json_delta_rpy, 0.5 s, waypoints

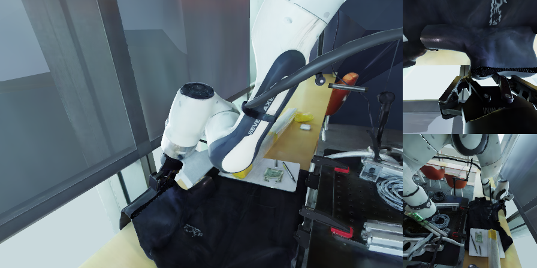R 727 252 134, 48 2 -88, -3 100 0, 62. Camera 318 568 515, 56 -72 -41, -81 -58 -9

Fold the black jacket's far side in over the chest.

{"arm": {"position": {"x": -102.4, "y": -3.8, "z": 9.9}, "rotation": {"roll": 0.1, "pitch": -6.5, "yaw": -0.6}, "grip": 0.24}}
